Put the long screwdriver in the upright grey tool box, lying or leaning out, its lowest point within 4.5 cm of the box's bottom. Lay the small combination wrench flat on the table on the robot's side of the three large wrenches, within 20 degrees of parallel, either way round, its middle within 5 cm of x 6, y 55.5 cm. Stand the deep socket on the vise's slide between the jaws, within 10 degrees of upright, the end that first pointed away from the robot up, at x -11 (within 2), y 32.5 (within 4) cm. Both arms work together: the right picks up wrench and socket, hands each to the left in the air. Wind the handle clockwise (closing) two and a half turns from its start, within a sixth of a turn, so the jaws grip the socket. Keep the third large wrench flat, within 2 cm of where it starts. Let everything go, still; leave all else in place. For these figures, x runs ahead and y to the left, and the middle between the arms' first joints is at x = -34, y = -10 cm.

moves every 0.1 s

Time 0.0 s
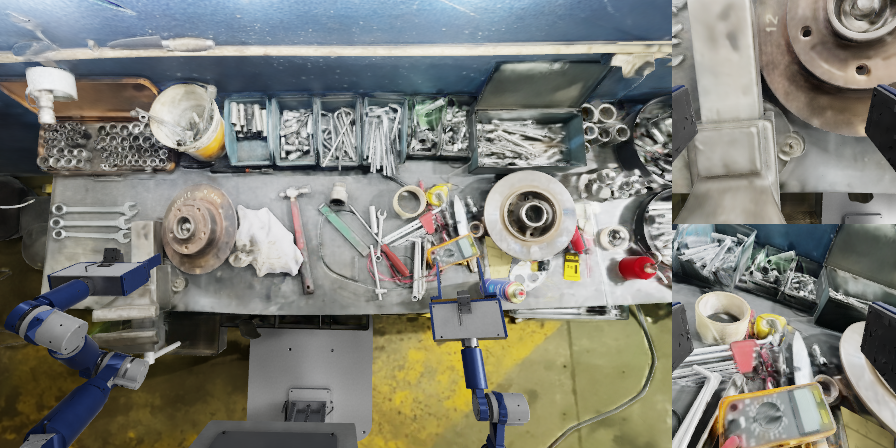C584 R577714251501535594595470510086e592698110 L381716253504595531600496500087e372702192

R495505500496498500460
R491508500493496499460 L502498502
R480517500484491499482 L502498502
R471527499476487499494 L502498501
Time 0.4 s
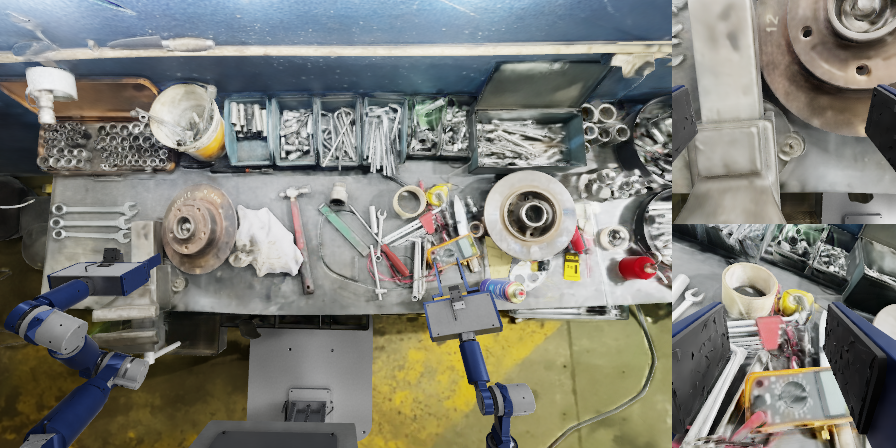C584 R570721251492554584593474525047e597701121 L381716253504595531600496500087e372702192

R465531500472484498500
R461535500468482498500
R465530501471484498500
R469526502474486498500
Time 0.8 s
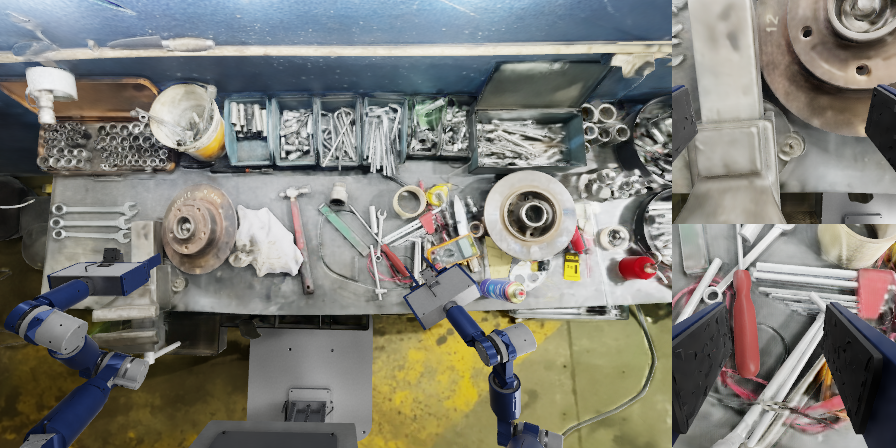C584 R554736250476585547582492556045e603705156 L381716253504595531600496500087e372702192

R479518502482490499500
R487509503491495500500
R495505501496498500500
hold
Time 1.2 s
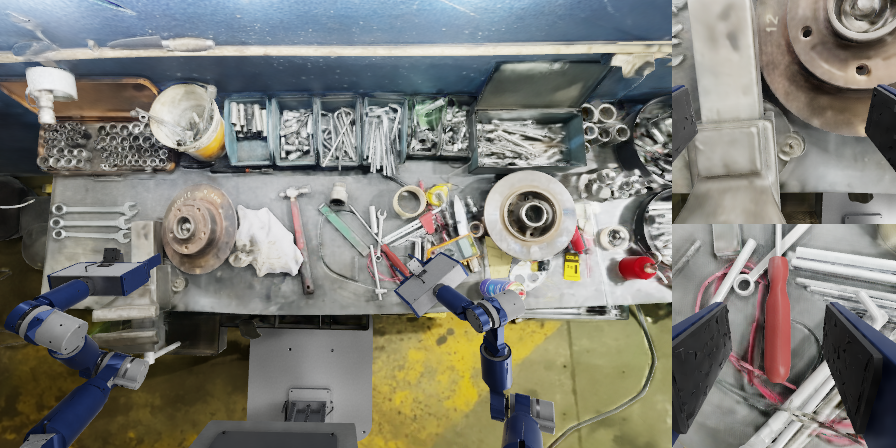C584 R549740250473591533577500563045e599704170 L381716253504595531600496500087e372702192

R502500502
R502500501
R502500501
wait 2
R501508499500500500495
R502515497500500500495
R502528494
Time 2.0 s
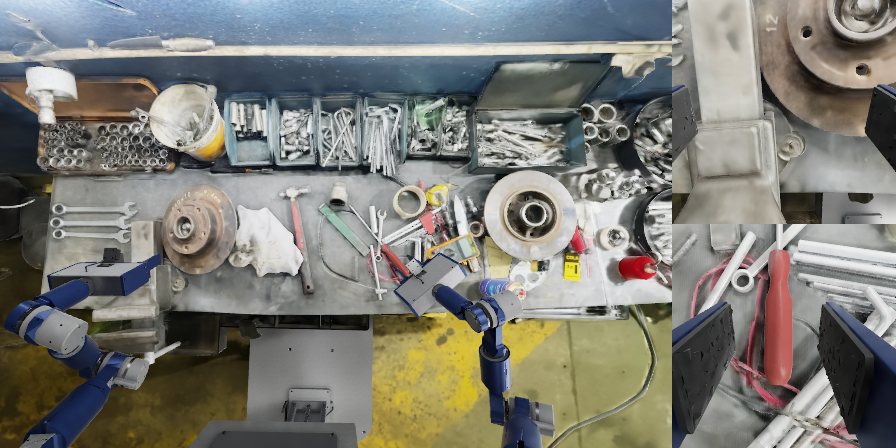C584 R549745250473590533577500563041e599705166 L381716253504595531600496500087e372702192

R503538493
R502535494499501500493
R501529497500501500493
R500519499
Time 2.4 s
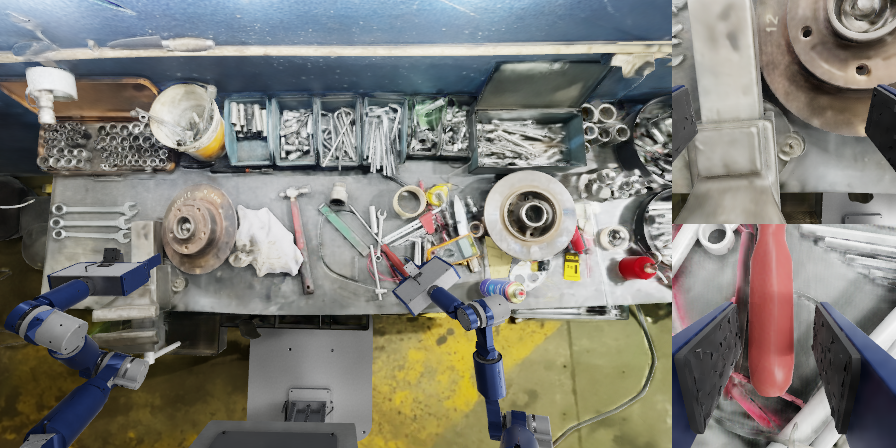C584 R551758248474591533578500563035e598706159 L381716253504595531600496500087e372702192

R500510499
R500504500
hold
hold
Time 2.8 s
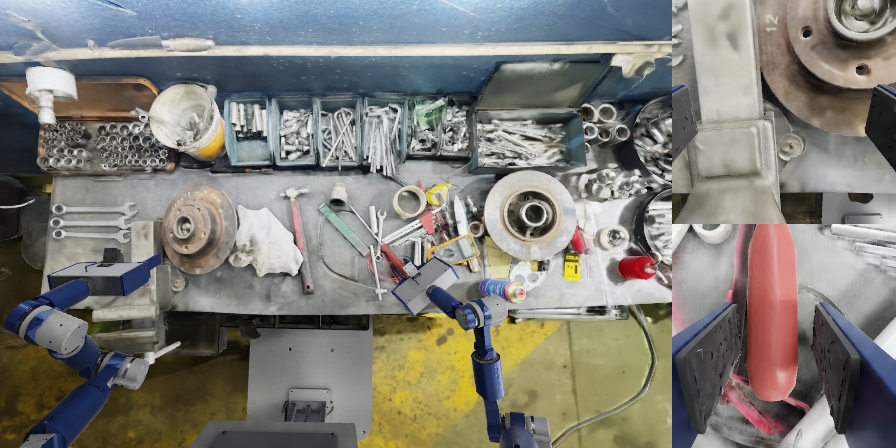C584 R550760248474590533578500563035e598706158 L381716253504595531600496500087e372702192

hold
R500500500500500500474
R500500500500500500474
R501500500500500499487
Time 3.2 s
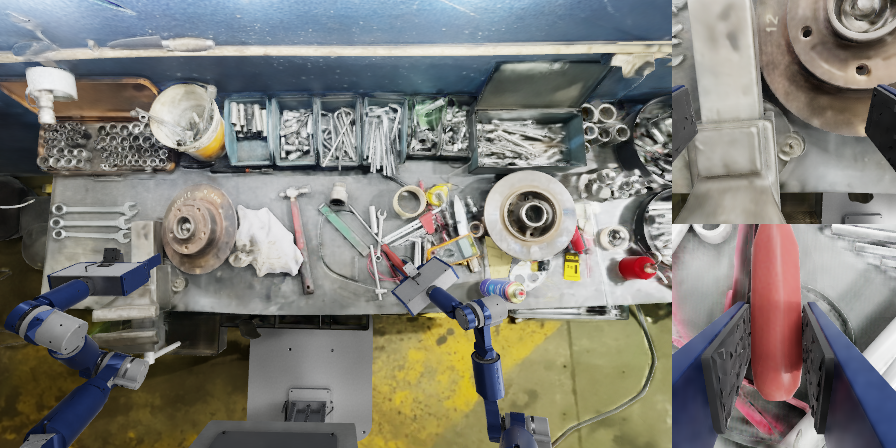C584 R550760248474591533578499563024e598706158 L381716253504595531600496500087e372702192

R500500500500500500487
R500500500500500500487
R500493500
R500485500
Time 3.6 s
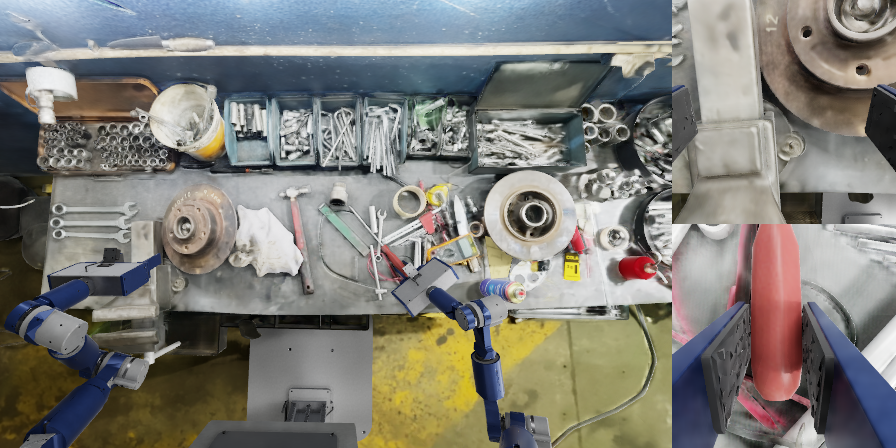C584 R550759247474591532578500563024e598706159 L381716253504595531600496500087e372702192

R502468503500502501490
R503454505500504502490
R512456518502514507490
R519462528504523512490
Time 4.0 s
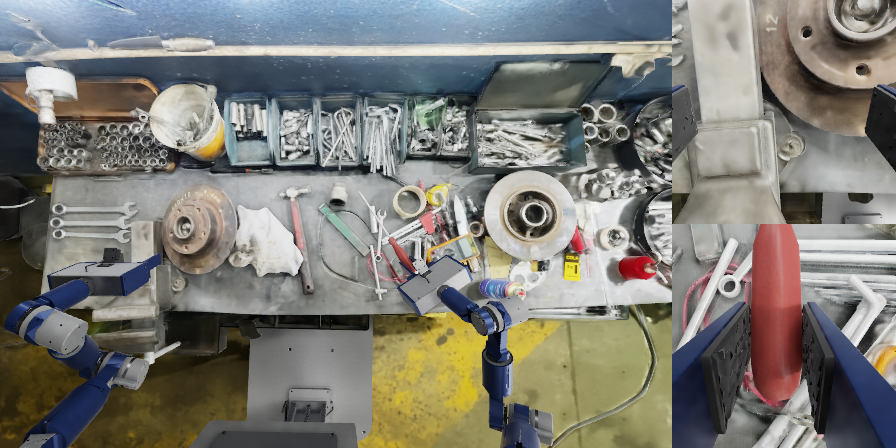C584 R554741252472588538587506550023e598706164 L381716253504595531600496500087e372702192

R525469534504529515490
R528474538504533517490
R529475539505535517490
R529475539505535517490
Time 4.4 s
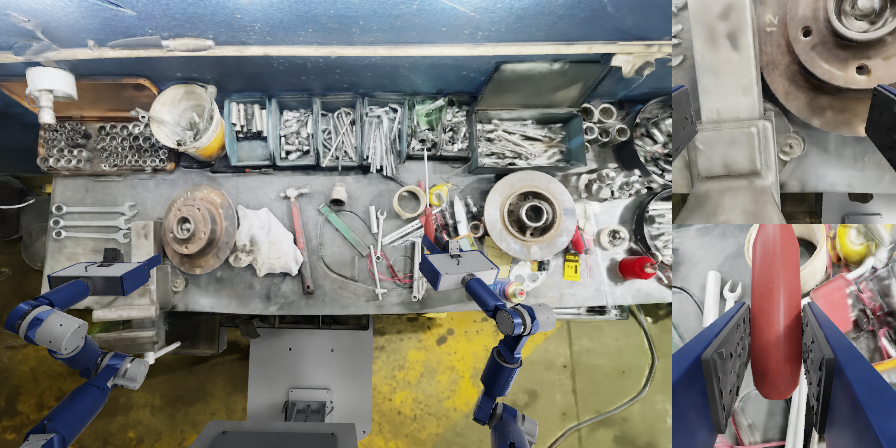C584 R566730269476578558596528502023e590709165 L381716253504595531600496500087e372702192

R530478541504534517490
R531480543505534517490
R533487547505534517490
R534493550504534517490
